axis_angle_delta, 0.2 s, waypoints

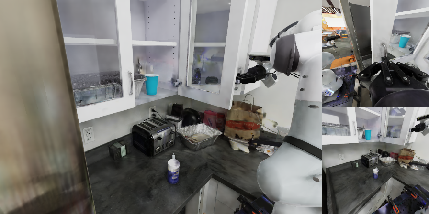R 432 -216 586, 23 94 -26, 97 -24 1, 9. Camera -89 473 738, 82 -46 -34, -48 -87 0

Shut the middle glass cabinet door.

position: -1.0 7.0 -0.1; rotation: 0.08 0.15 -0.99 3.5; gripper: 0.0
